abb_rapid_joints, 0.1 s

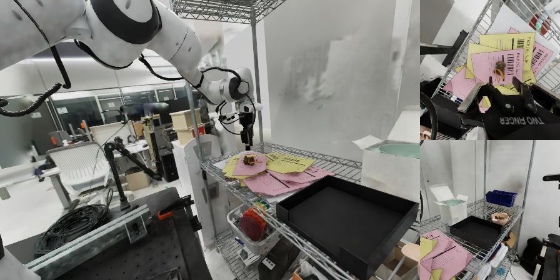R joints 27 57 -5 -66 6 124 69, 706 313 116, 2 2 -100, 74 67 2, 60. Camera 308 -266 342, 32 92 -23, 92 -36 -16
MoveAbsJ [27.0,57.4,-4.9,-65.8,5.7,123.8,68.8], vmax, fine, tool0;
g_MoveTo 60.0;

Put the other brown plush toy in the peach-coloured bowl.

MoveAbsJ [28.0,60.0,-5.7,-61.5,5.6,120.6,72.4], vmax, fine, tool0;
g_MoveTo 60.1;
